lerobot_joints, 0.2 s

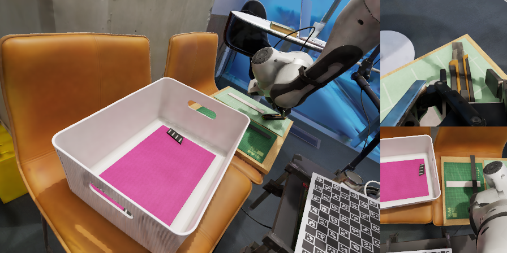R joints -7 58 -28 -93 -39 135 -53, 480 -465 68, -38 -65 -65, -86 50 0, 57. Camera 455 442 440, 33 -73 -60, -77 -57 27
{"j1.pos": -7.4, "j2.pos": 58.0, "j3.pos": -27.8, "j4.pos": -93.3, "j5.pos": -38.8, "j6.pos": 135.5, "j7.pos": -53.0, "grip.pos": 67}

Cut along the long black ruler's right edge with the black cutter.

{"j1.pos": -7.7, "j2.pos": 58.3, "j3.pos": -27.6, "j4.pos": -93.2, "j5.pos": -38.7, "j6.pos": 136.0, "j7.pos": -53.9, "grip.pos": 67}
